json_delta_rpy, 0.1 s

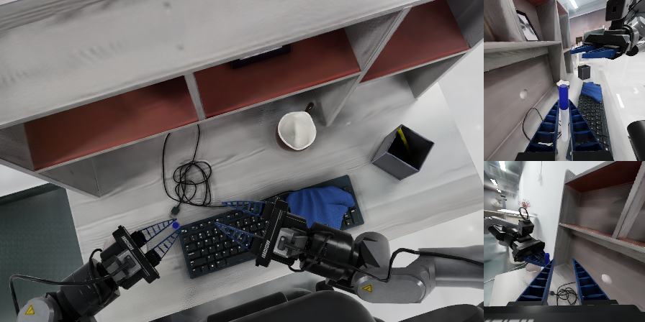R 274 -10 294, 60 80 0, 79 -58 20, 35. L 290 94 222, 35 -93 -8, -93 -34 -13, 16. Camera 200 -18 1065, 21 -7 -98, -30 -95 0

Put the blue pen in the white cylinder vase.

{"left": {"position": {"x": -2.5, "y": 42.3, "z": 3.9}, "rotation": {"roll": 1.3, "pitch": 2.7, "yaw": 3.0}, "grip": 0.00}}
